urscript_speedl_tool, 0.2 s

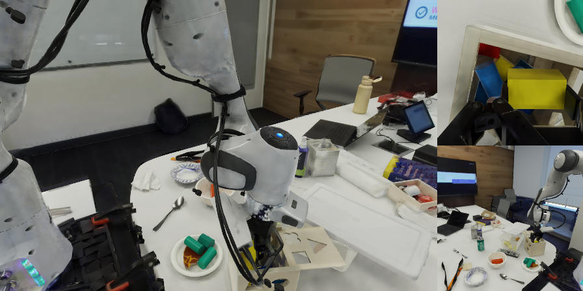R 86 535 462, -6 99 12, -35 -14 93, 60. Camera 651, 0 45 89, 100 0 0

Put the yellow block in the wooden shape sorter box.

speedl(in_tool([0.000, -0.002, 0.000, 0.00, 0.00, 0.00]), a=5)
rq_move(38)
